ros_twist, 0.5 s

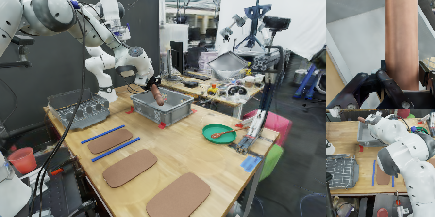R 747 347 211, 51 41 -76, 85 -38 36, 49. Camera 219 -526 546, 51 75 -43, 81 -58 -5

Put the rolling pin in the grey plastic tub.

twist: {linear: {x: 0.061, y: 0.019, z: 0.002}, angular: {x: 0.03, y: -0.09, z: -0.11}}
gripper: {position: 0.010}
